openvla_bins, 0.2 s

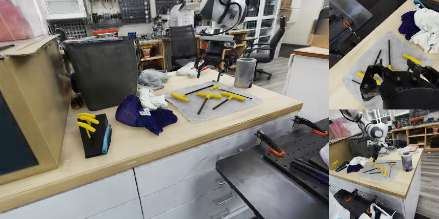R 198 -136 784, -23 97 3, -90 -23 38, 88. Camera 374, -6 -88 -47

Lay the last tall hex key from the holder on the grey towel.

128 108 120 128 128 128 254
